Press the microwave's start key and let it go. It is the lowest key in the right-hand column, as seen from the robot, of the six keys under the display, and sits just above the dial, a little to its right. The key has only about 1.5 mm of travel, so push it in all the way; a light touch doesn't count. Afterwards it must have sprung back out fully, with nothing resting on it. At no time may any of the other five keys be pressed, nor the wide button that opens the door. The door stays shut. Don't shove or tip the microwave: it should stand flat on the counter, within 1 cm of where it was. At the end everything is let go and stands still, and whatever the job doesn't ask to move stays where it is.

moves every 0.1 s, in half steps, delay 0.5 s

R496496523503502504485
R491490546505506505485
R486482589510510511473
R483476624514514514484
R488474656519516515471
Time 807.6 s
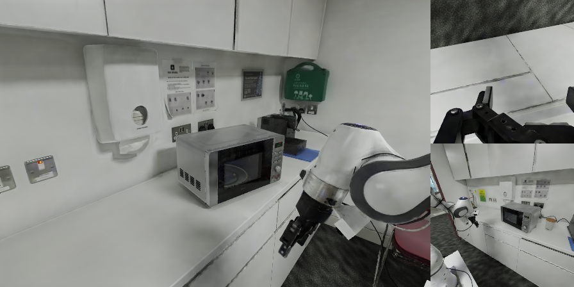C517 R549611364470595505427481434087e662507303

R493474671520518513480
R501476680522518511474
R507476681524518510484
R515476682526516510471
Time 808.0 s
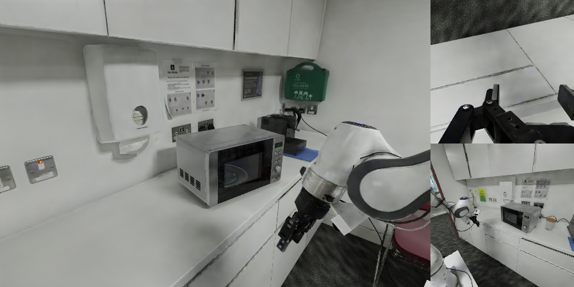C517 R548608372466594510425479437064e660506305

R523478679526516508480
R532480677525516506474
R538480676525516504484
R548482675527516504486
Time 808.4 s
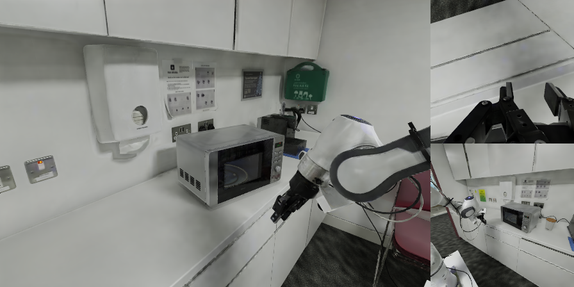C517 R548604397461589523420480443034e654505310

R554482674527516502495
R562484670526516500500
R567484667526516500500
R575484664528516498500
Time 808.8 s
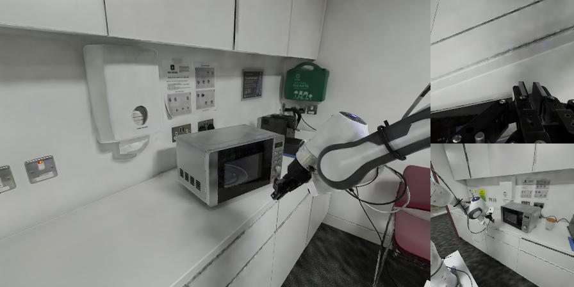C517 R554601422460584538416482450005e648504318

R581484661528516498500
R588484658528514496500
R592484655527514494500
R590486644525514494500
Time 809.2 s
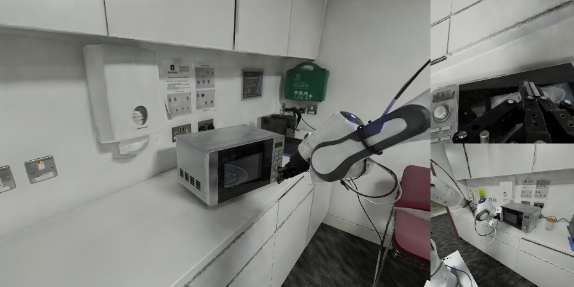C517 R564598446463577551411486457000e643505327

R586486634525514494500
R572490608521512495500
R559490588517508495500
R534492557512504496500
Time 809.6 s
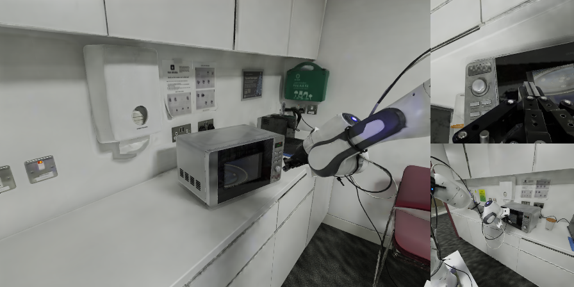C517 R577596468469570564407493463000e639507337

R516490536508502499500
R501490520506498499500
R498488511506498499500
R500490510
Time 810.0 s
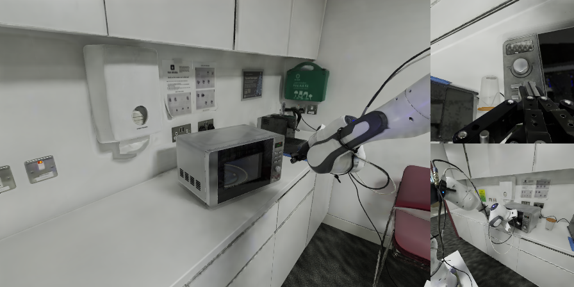C517 R590596484476564573405498470000e637509345

R502490510
R501494508
R503496506
R503500504
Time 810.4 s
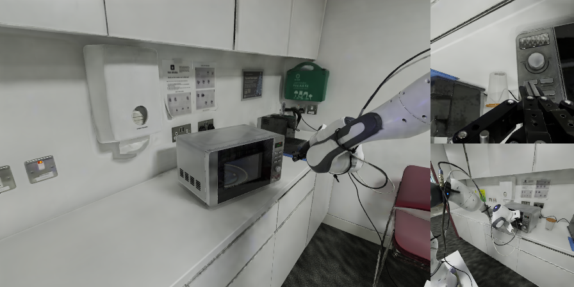C517 R592596488477563574404499471000e637510348

hold
hold
hold
hold
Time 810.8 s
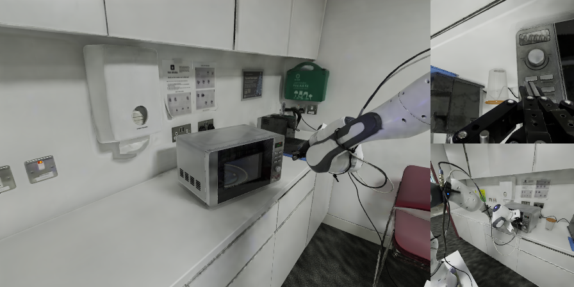C517 R592594488477562575404500471000e637511348

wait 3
R492516513
R482532529
R474544541
R471550549
R471546549
R471538549
R471528545
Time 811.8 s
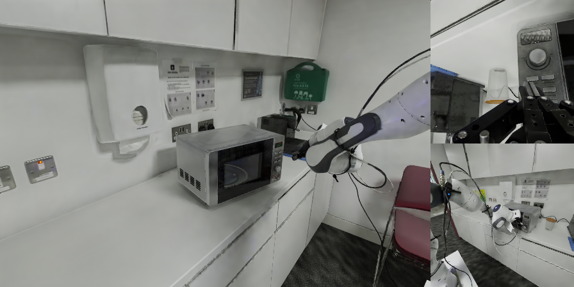C517 R591596489477562575405500470000e636512351

R470520541
R473510533
R476504526
R481500521
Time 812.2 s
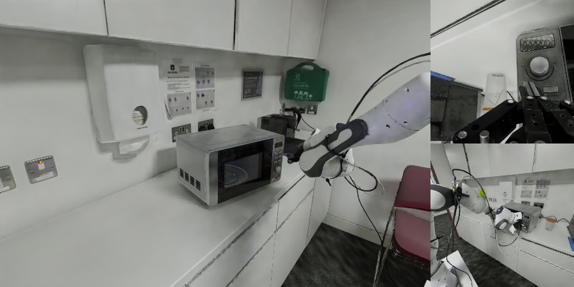C517 R588603495477562575405501470000e633516357

R486498516
R488500514
R489502510
R491502508
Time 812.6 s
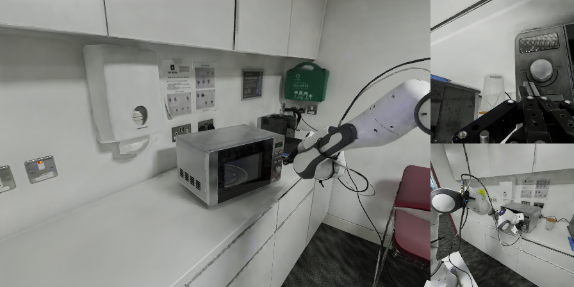C517 R585606500476562575405501469000e630519362

R491502508
R491502506
R493502505496504501500
R492504503494504503500
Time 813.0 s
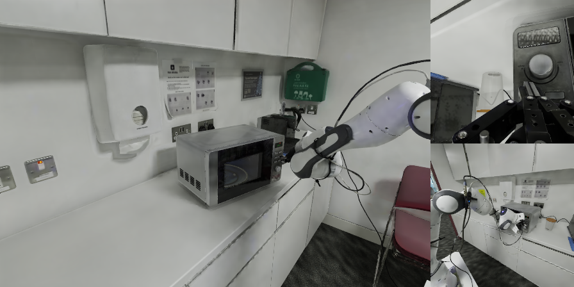C517 R583605503476561576405501469000e629521364

R490502504494504503500
R492502503494504503500
R492502503494504503500
R492502503494504503500
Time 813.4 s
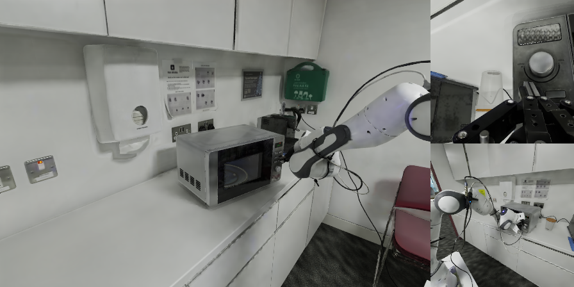C517 R583605504476560576405502469000e629521365

R492502503494504503500
R492502503494504503500
R492502503494504503500
R492502501494502503500
R490500502
R490500502
R490498502
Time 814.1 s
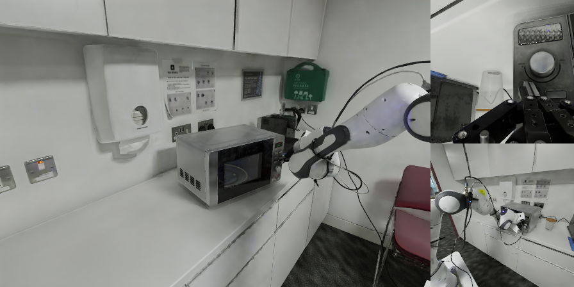C517 R583605504477561576405502469000e628521365

R490498502
R490498502
R490498502
R498498490
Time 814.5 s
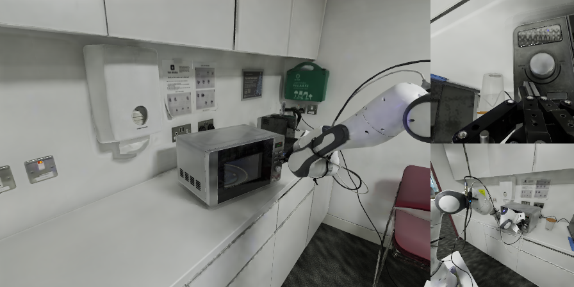C517 R583606504477562575404501470000e628521364

R507498479
R519494454500500502517
R530490432500500502517
R543478404500500502540
R552466382500500502540
R557458373500500500540
R556454369500498500540
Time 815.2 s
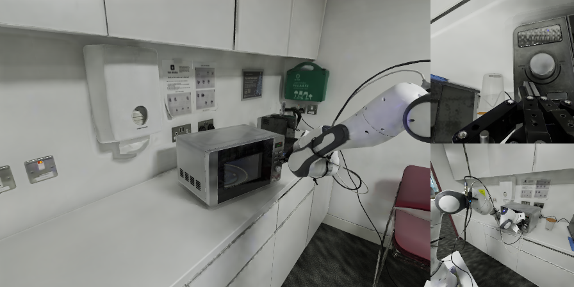C517 R583606504477562575404501470002e628521363

R548462385502498500540
R541470402502498498539
R531482426502498498529
R522490446502498498519
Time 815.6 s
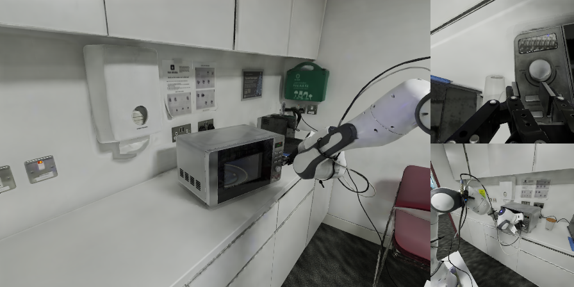C517 R587604495477562575404500471039e631516358

R516496459502498498510
R513498468
R511498470
R512496472
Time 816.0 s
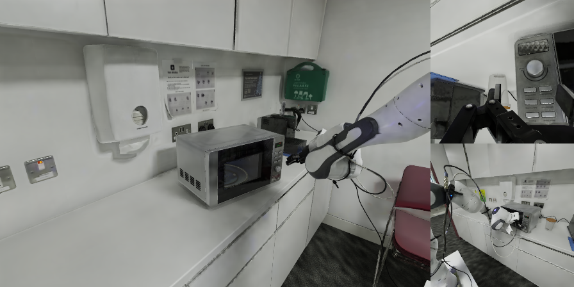C517 R592599485477562575404499472078e636511349

R510494474
R509496480
R506496489
R504498497
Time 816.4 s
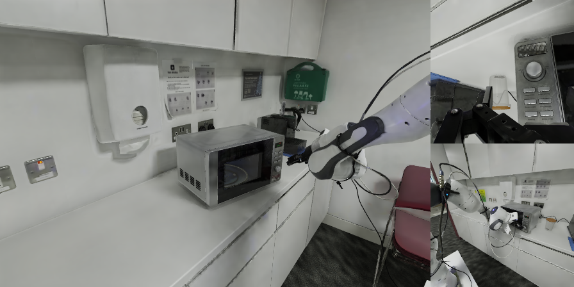C517 R593599483477563575404499472087e637510347

R502500502
R499502504
R499502506
R497502507
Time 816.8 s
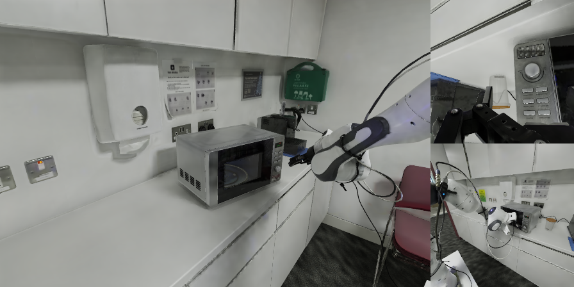C517 R594598480477562575404499471087e638509344

R499502506
R499502506
R499502506
R497502505
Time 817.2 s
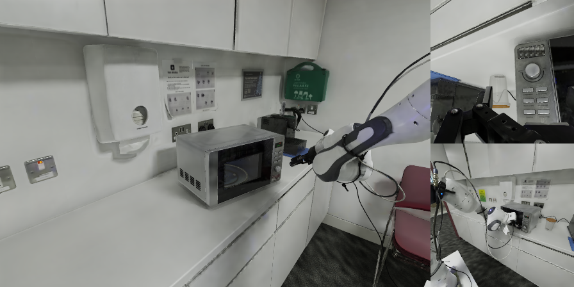C517 R594598479477562575404500471087e638509344

R497502505
R497502505
R497502505
R497502505
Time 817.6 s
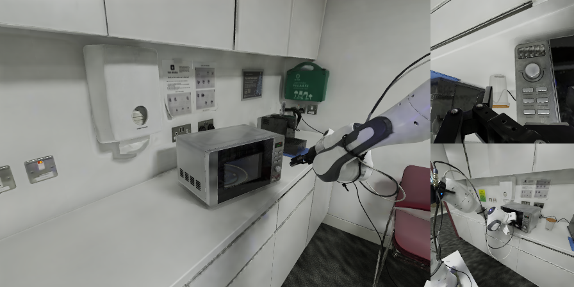C517 R594598479477562575404500471087e638509344

R497502505
R497500505
hold
hold
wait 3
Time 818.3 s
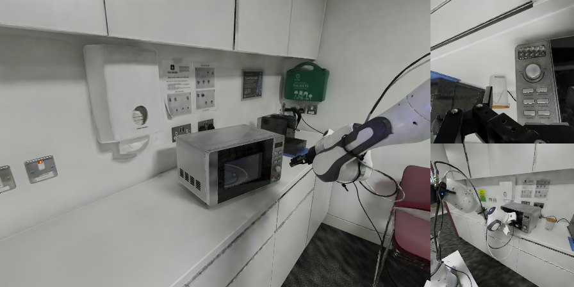C517 R594598480477562575404500471087e638509344

hold
hold
hold
hold
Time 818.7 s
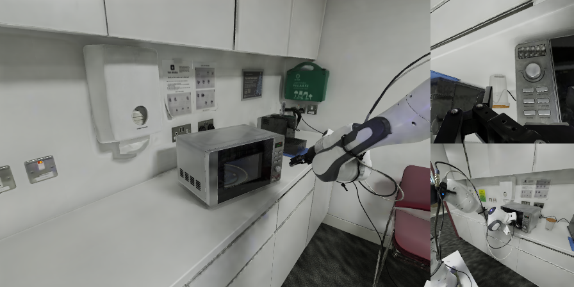C517 R594598480477562575404500471087e638509344

done
